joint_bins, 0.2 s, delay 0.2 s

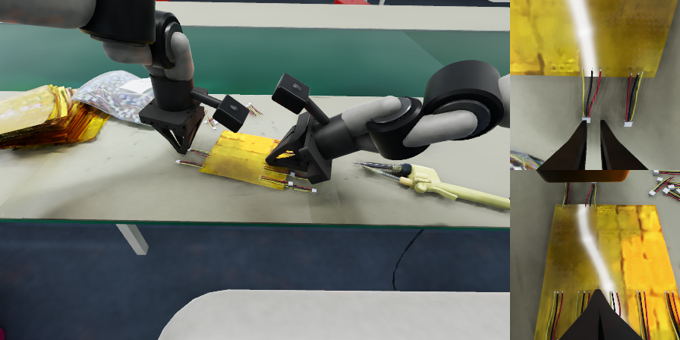R joints -84 65 -87 -134 67 18 -14, 366 27 14, 21 76 -62, 97 -26 0, 0. L joints -114 59 -101 -114 20 26 -69, 399 183 14, 2 8 -100, -97 25 0, 11. Torso joints 320. Base. Camera 62 59 302, 70 0 -72, 1 -100 1

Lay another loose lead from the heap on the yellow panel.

128 128 128 128 128 128 128 0 127 129 127 127 128 127 128 30 128 128 128 128
